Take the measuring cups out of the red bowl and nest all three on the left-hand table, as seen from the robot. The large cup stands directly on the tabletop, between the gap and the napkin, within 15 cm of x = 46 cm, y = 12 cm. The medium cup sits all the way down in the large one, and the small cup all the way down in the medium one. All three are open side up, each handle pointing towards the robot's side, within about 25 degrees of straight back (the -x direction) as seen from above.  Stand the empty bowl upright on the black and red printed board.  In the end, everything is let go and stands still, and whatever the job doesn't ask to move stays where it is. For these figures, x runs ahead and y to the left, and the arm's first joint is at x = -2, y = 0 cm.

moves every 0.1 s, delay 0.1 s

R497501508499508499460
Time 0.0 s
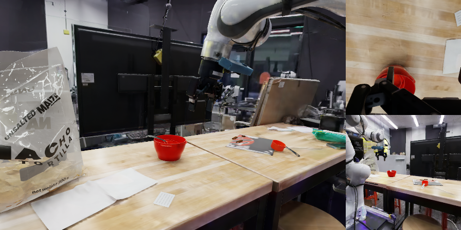C510 R523530414483598506429492430090e628463335

R494502516497515498460
R492503524496522497460
R490503530495525497460
R488504532495526496463
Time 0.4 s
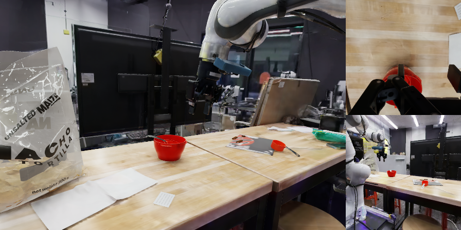C510 R522532418484599505418490444054e625462338

R488504532494526496474
R488504531494526496484
R489504530493527496495
R490504529493527497500
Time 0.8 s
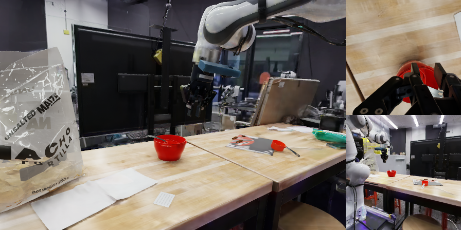C510 R518534427487599504406489468028e618462345

R491504528492527497500
R491505528492526498500
R491505527492526498500
R491506527492526498500
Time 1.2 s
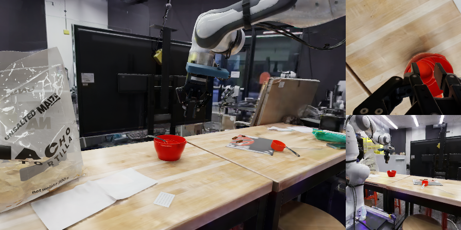C510 R516537435488599501401488494028e612463352

R490507526492527499500
R490507526492527500500
R490507525492527500500
R490508525492527502500
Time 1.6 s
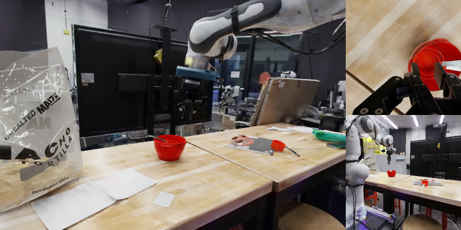C510 R513540443488599499403488521028e608464359

R489508525492527503500
R488509525492527504500
R487509526493527504500
R486510527494527505500
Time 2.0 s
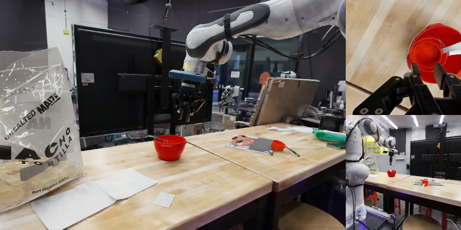C510 R511543449485599496412489546028e604466365

R485511526494527505500
R485512526494527506500
R486512525494527506500
R487513524495526506500
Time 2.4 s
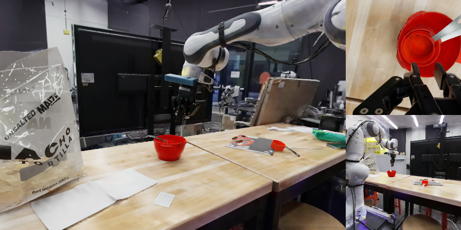C510 R508548456480598497428488568028e602468369

R488512521496524506500
R489510517496520506500
R491508512497516505500
R493507508497513504500
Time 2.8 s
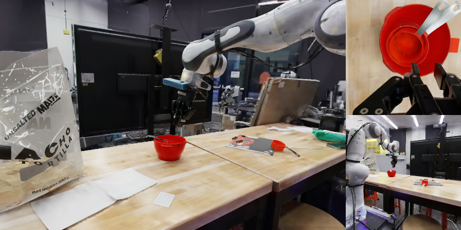C510 R505552462476597499443487581028e600470372

R494506505498511503500
R494507503498510503500
R495508502498509503500
R495508501498508503500
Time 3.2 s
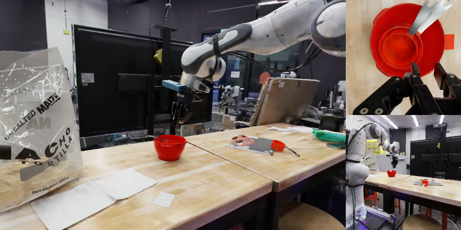C510 R504554464474597500451486586028e599470373

R496506500498506503500
R497503499498505502500
R497501499498503502500
R498499499499503502500
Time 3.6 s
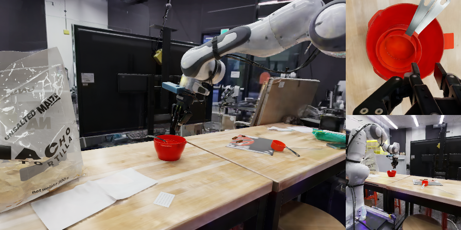C510 R504556464473596501454487588028e599471374

R498499499499502502500
R498499499
R499500498
hold
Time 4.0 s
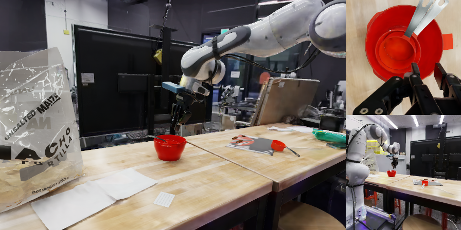C510 R503556464472596500456487589028e599471374

hold
hold
hold
hold
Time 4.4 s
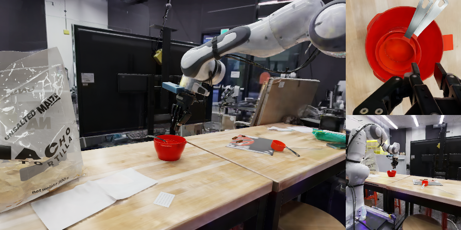C510 R503556464472596500456487589028e599471374

hold
R497513497499504502500
R493524496499507503500
R493527495499507503500
R492528496499505501500
R492526499
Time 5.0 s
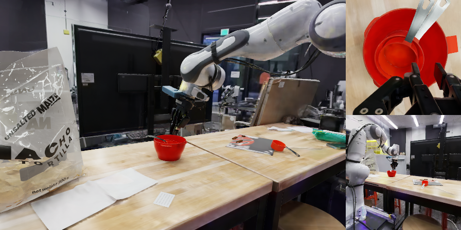C510 R501562462469595501462486592028e598471374

R491523501
R491520503
R492516503
R493514503
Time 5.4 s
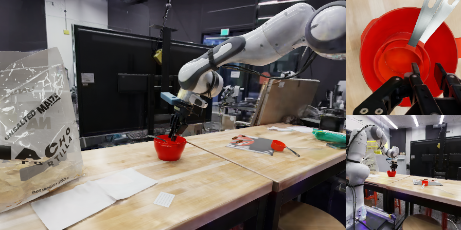C510 R500568462469595501463487592028e596472375

R493512503
R493511502
R493511502
R493512502
